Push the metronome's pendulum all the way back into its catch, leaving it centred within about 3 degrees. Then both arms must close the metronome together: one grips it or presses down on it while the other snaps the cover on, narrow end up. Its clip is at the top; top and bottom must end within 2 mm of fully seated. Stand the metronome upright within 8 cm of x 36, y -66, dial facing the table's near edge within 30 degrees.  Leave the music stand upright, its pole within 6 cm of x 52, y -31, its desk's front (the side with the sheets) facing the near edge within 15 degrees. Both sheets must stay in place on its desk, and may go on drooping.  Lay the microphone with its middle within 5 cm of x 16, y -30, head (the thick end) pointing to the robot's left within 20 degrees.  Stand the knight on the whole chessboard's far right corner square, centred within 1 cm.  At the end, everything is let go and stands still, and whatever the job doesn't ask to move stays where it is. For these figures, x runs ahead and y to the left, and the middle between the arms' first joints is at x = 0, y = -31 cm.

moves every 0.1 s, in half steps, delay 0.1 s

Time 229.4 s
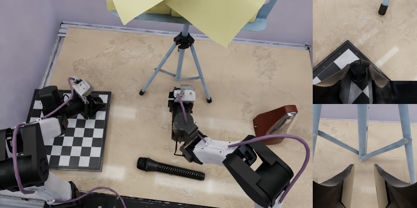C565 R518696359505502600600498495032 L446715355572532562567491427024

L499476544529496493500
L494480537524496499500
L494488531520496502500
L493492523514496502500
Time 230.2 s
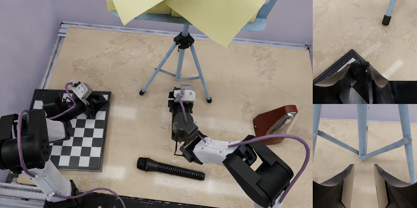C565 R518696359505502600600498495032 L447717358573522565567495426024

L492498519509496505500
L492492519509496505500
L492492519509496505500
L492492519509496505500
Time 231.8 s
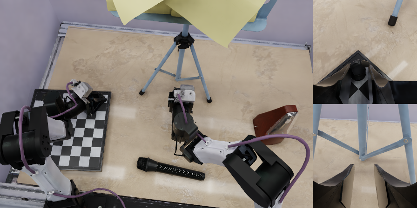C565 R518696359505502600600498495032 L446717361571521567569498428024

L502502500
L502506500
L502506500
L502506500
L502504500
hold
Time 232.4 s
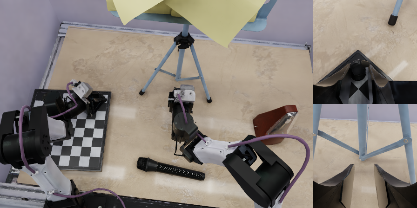C565 R518696359505502600600498495032 L446717361571521567569499427024

hold
hold
hold
hold
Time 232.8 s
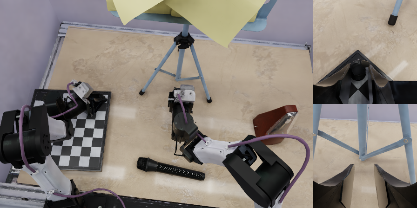C565 R518696359505502600600498495032 L446717361571521567569499427024

L500500500500500500529
L500500498500500498529
L500500498500500498523
hold
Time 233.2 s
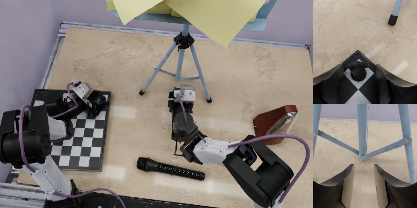C565 R518696359505502600600498495032 L446717361571521567569499427052

L484492484
L470482469
L461458456494502503500
L458436447491502507500
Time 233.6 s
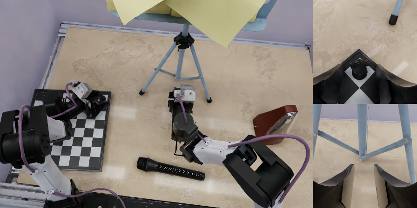C565 R518696359505502600600498495032 L443716360570521568570498428052

L467422445489504509500
L480432446485506508500
L489468459482506502500
L496498466482506498500
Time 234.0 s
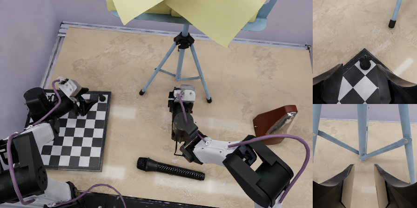C565 R518696359505502600600498495032 L437702356568525569570504429052

L503514471485506496500
L503508477490506497500
L502500484496504496500
L501496488
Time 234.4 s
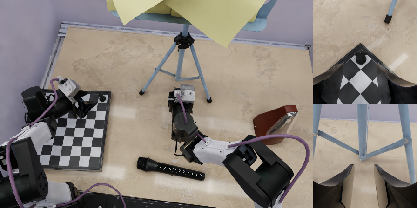C565 R518696359505502600600498495032 L438705353569529566569499428052

L501492494
L502490496
L502490498
L500490500
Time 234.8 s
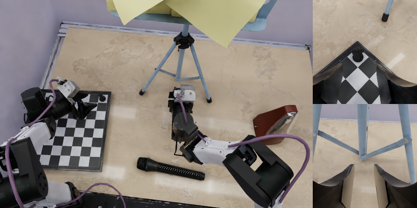C565 R518696359505502600600498495032 L438705352571529565568497427052

L500492502
hold
hold
hold
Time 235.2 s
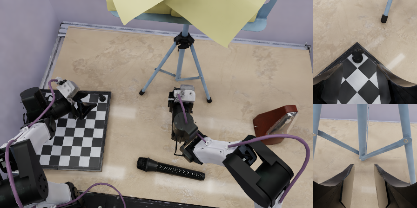C565 R518696359505502600600498495032 L438704352571528565568498427052

hold
hold
hold
hold
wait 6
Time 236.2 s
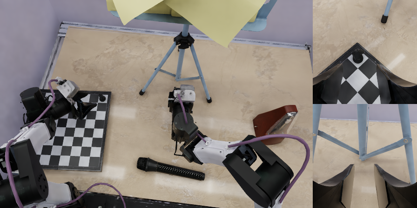C565 R518696359505502600600498495032 L438704352571528565568498427052

done
